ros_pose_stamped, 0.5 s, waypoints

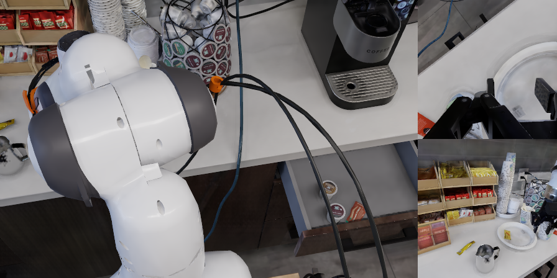R 484 139 118, 3 2 -100, 55 83 3, 52. Camera -212 -27 1107, 55 -8 -83, -14 -99 0
pose: {position: {x: 0.4842, y: 0.1388, z: 0.1176}, orientation: {x: 0.288, y: 0.957, z: 0.014, w: 0.011}}
gripper: {position: 0.0518}

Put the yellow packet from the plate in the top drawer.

pose: {position: {x: 0.6172, y: 0.2008, z: 0.0583}, orientation: {x: 0.289, y: 0.957, z: -0.004, w: 0.000}}
gripper: {position: 0.0510}
